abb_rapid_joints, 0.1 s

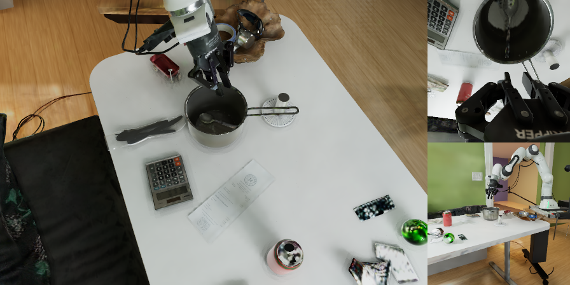R joints -32 27 44 -119 6 159 -53, 656 156 211, 27 36 -89, -79 61 0, 29. Camera 1125 140 823, -46 0 -89, -2 100 1
MoveAbsJ [-32.3,26.8,43.9,-119.2,5.6,159.4,-52.9], vmax, fine, tool0;
g_MoveTo 28.6;

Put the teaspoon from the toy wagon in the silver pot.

Stop;
